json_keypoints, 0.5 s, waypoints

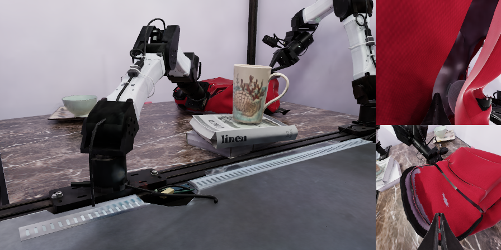R 388 -367 155, 17 78 -60, 93 -32 -16, 6. L 468 -123 30, 41 -72 -56, 23 -51 83, 0. Camera -552 563 269, 83 -49 -25, -51 -86 -1
{"right": {"points": [368.1, -460.3, 227.1, 376.1, -362.7, 156.7, 400.2, -370.9, 152.6]}, "left": {"points": [419.2, -36.2, 96.5, 470.5, -128.1, 38.0, 465.9, -117.9, 21.4]}}

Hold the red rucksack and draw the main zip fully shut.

{"right": {"points": [368.1, -456.5, 224.0, 368.0, -355.9, 155.1, 409.2, -370.1, 148.3]}, "left": {"points": [423.0, -27.3, 89.6, 474.8, -114.9, 25.2, 469.4, -104.1, 9.2]}}
